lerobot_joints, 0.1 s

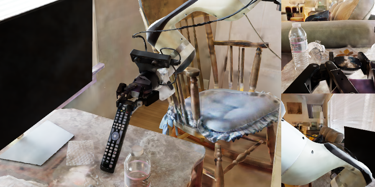R joints -64 82 41 -86 26 104 42, 555 -25 166, 8 99 -6, 100 -8 -1, 46. Camera 182 783 702, 33 -81 -49, -93 -37 0
{"j1.pos": -63.5, "j2.pos": 81.6, "j3.pos": 40.7, "j4.pos": -86.0, "j5.pos": 26.2, "j6.pos": 103.7, "j7.pos": 42.2, "grip.pos": 53}

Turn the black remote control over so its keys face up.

{"j1.pos": -60.4, "j2.pos": 80.4, "j3.pos": 36.2, "j4.pos": -82.0, "j5.pos": 23.4, "j6.pos": 106.1, "j7.pos": 40.3, "grip.pos": 8}
